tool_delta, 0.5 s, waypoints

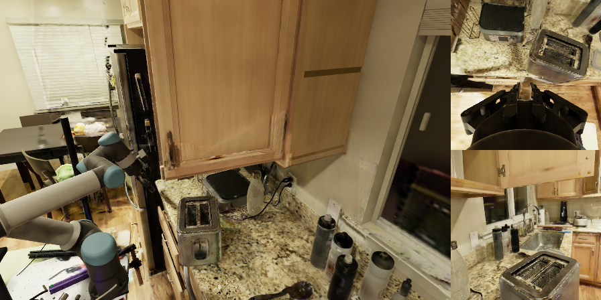R -343 639 975, 45 88 14, 45 -9 -89, 24. Camera 919, 0 42 91, 100 0 0

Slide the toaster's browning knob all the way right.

R477544680452490509501
